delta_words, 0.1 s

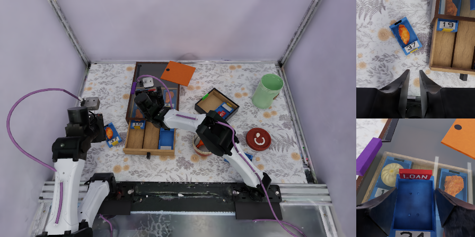R -149 851 608, -15 31 94, 98 -6 18, 64. L -316 751 370, -4 72 70, 100 0 6, 17. Camera 966, -2 87 49, 100 2 0

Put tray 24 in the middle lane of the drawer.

R right 35 up 57 near 17 tipaway 1 cw 3 tipleft 3 open 1 L right 16 down 9 away 20 ccw 3 open 15
